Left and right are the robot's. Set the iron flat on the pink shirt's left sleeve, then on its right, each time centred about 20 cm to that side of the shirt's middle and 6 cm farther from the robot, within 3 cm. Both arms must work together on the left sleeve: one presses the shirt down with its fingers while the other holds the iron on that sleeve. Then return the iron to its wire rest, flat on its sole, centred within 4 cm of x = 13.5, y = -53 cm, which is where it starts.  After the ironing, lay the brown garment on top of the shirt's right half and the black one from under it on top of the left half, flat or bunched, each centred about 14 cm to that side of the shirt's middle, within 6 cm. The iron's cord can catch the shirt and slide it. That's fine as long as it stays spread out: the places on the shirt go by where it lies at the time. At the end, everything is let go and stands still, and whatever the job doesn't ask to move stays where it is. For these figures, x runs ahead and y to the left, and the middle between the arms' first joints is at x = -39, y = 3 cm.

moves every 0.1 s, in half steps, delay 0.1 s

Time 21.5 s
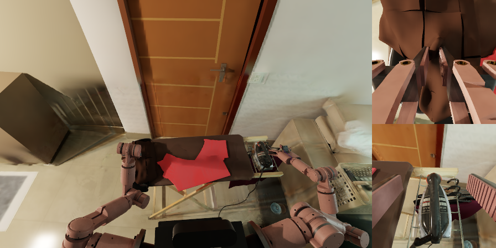C551 R641743399490556582599501512081e673732281 L417755386495593536599500514014e426728318

hold
hold
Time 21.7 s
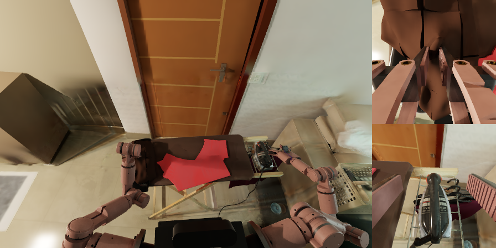C551 R641743399490556582599501512081e673732281 L417754386495593536599500514014e426728318

hold
hold
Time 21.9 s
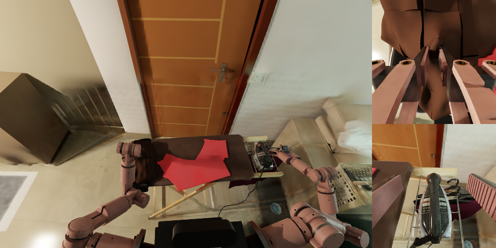C551 R641743399490556582599501512081e673732281 L417754386495593536599500514013e426728318

hold
hold
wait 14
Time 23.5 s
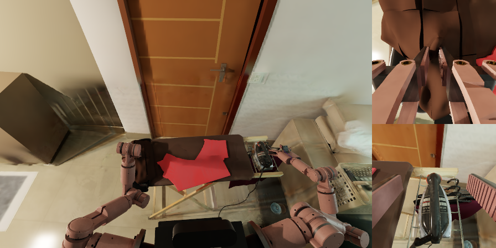C551 R641743399490556582599501512081e673732281 L417754386495593536599500514013e426728318

hold
hold
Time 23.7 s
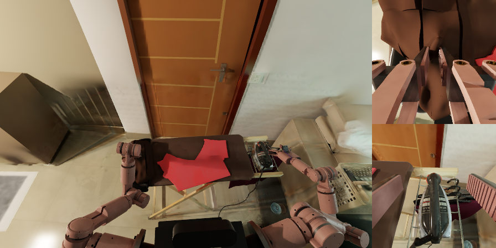C551 R641743399490556582599501512081e673732281 L417754386495593536599500514013e426728318

hold
hold
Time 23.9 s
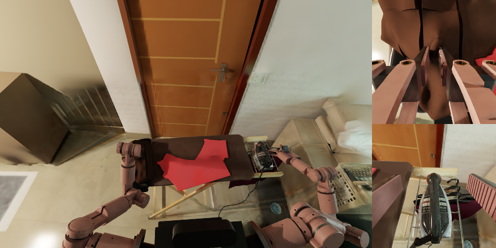C551 R641743399490556582599501512081e673732281 L417754386495593536599500514013e426728318

R488500497498498500500 L500472500
R478496497496498500500 L500444500
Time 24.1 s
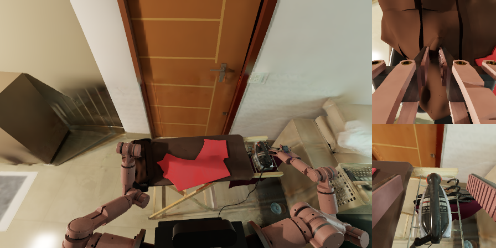C551 R640743399489556582599501512081e673732282 L417753386495593536599500514013e426727319

R466494496494498500500 L500424502
R454492493492498497500 L500414504
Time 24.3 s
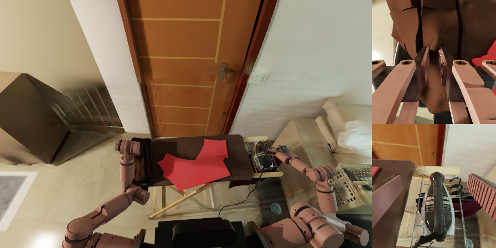C551 R637743398489558581599501513081e673731284 L417746386495593536599500514013e426722322

R446490492490496497500 L504410504
R440486492490496497500 L506412502
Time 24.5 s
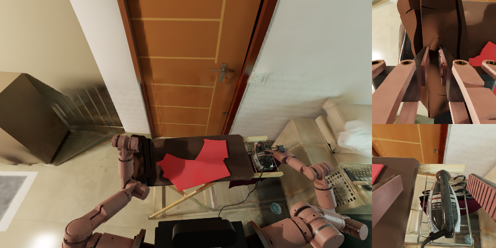C551 R632743397489561579599501513081e674728290 L417737386495593536599500514013e426716326

R438486492490496495500e495472578 L532418506
R438486492490496495500e489468577 L558430508504502496490
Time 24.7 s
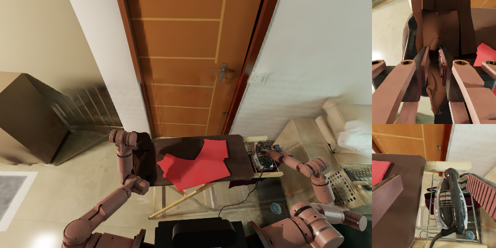C551 R626742396488565576599501515081e675725298 L418728386495593536599500514013e428708329

R436486492490496499500 L590460510509502493490
R438486494492496497500 L614486510509502493490
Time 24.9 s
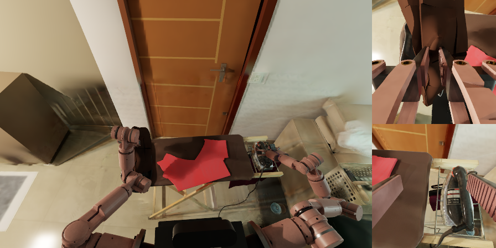C551 R619741395488568572599501516081e673721307 L425722387497592538599498514013e432703330

R438486492490496497500 L624496508507504492490
R438484492490494497500 L622500508507504492490
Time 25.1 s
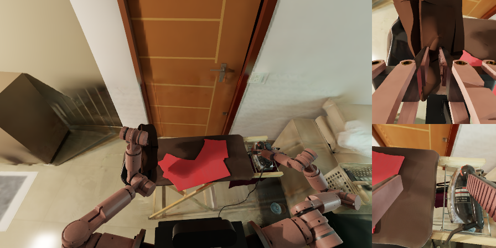C551 R612740394487571569599501517081e672716315 L438721388500591541599494513013e439702327

R436484492492496497500 L624500508507504492490
R436484492490496497500 L622500508507504492490e525500488
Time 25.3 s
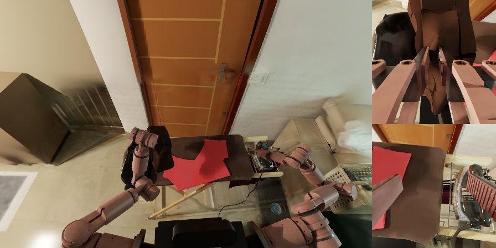C551 R605739392487574566598500519081e668712323 L451720389503590544599491512013e445702324

R432484493490494499500 L620502508507504492490e512498495
R436488492490496499500 L616504510506502494490
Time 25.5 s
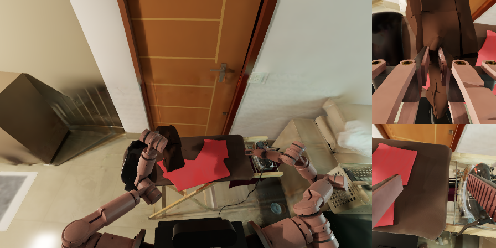C551 R599738391488577563598500520081e661711330 L465720390507589546599487511013e448701322

R435488490490496499500 L618502508506502494490
R433486489490496499500 L622500506507504492490e516482495
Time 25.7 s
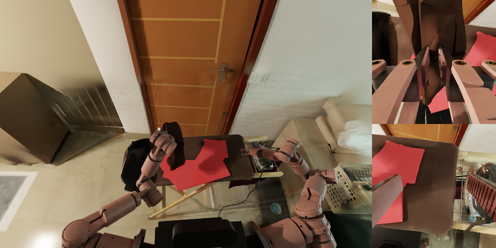C551 R592737390487579560598500521081e652710336 L477721392509587548598485510013e450701321

R435486490490496497500 L620500506507504492490e508478503
R431488489490496499500 L616502510508504495490
